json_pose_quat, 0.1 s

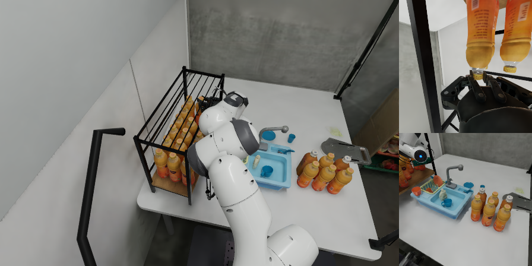R 814 293 318, 66 74 -11, -75 66 1, 32. Camera -149 173 1152, 65 9 -76, 13 -99 0
{"arm": {"position": [0.814, 0.293, 0.318], "rotation": [0.605, -0.304, 0.682, 0.276], "gripper": 0.032}}

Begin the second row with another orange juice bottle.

{"arm": {"position": [0.814, 0.294, 0.321], "rotation": [0.610, -0.305, 0.678, 0.275], "gripper": 0.000}}
